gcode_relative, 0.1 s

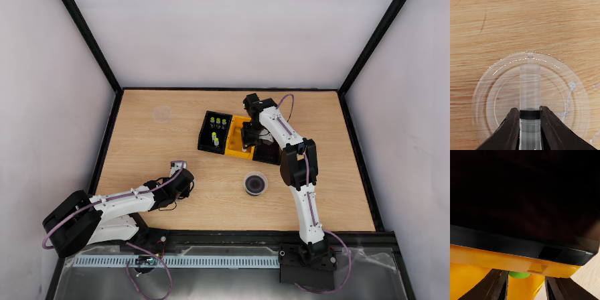R 412 -48 65, -6 25 -97, -98 -21 1, 29. L 225 192 34, 60 -1 -80, 0 -100 1, 15. Camera -133 -22 968, 49 5 -87, 11 -99 0

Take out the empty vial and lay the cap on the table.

T1 G91 G1 X0.0 Y0.0 Z0.0 A0.0 B0.0 C0.0 S28.9
T2 G91 G1 X0.0 Y0.0 Z0.0 A0.0 B0.0 C0.0 S0.0
